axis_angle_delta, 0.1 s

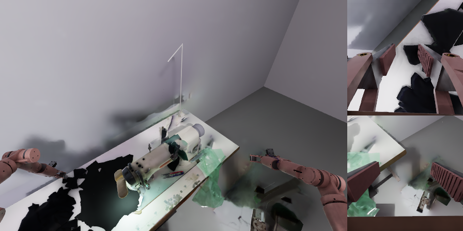R 571 -440 155, 72 3 -69, 0 -100 -4, 81. L 516 623 28, 29 -2 -96, -10 -100 -1, 38. Base. Camera 55 -2 889, 75 0 -66, 1 -100 0

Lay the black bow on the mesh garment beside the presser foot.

right position: 0.0 0.0 0.0
left position: 0.0 0.1 -0.3; rotation: 0.98 -0.19 -0.02 0.1; gripper: 3.7
base: 0.0 0.0 0.0
